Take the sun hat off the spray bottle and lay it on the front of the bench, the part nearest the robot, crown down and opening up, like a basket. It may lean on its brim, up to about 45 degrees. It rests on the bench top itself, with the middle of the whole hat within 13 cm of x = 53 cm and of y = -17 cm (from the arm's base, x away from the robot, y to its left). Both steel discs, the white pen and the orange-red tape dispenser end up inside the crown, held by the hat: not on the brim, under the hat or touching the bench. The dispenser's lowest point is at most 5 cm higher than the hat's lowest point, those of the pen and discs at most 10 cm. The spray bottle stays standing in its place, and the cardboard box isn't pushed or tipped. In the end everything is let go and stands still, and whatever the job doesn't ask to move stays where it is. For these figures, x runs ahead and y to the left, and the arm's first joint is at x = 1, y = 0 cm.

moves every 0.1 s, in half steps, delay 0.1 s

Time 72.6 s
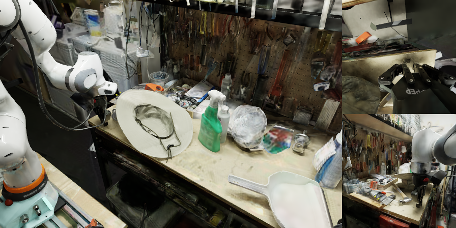C535 R421675470502600499431502572018e384529394

R501504497500502500487
R501504497500500500487
R501488497500500500487
R499470498
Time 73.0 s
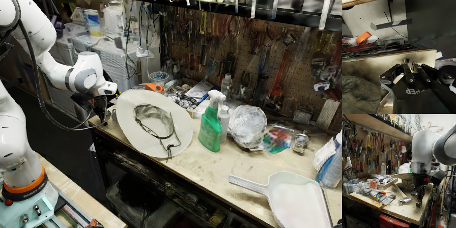C535 R421675470503600499431503573014e383529394

R499442498
R497416499
R496426500
R493444503
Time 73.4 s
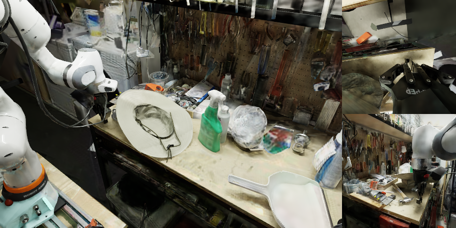C535 R423669470503600499432503573014e379528391

R490466502
R488484503498498507490
R487492501498500507490
R491494504500500506490
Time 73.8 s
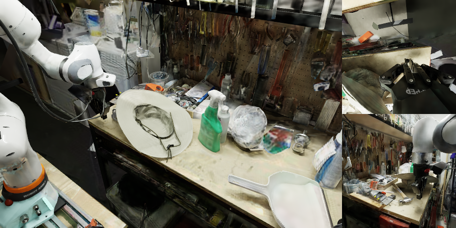C535 R422664470504600499432504573014e373528388

R494494507
R496494506
R498496505
hold
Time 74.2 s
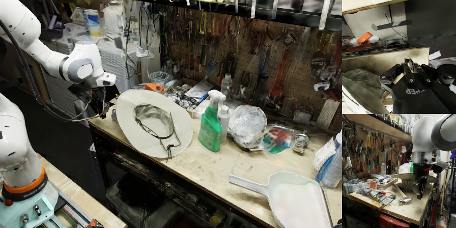C535 R421664470502600499431502573014e373528387

hold
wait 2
R507476486
R514450475498504501490
R522428463
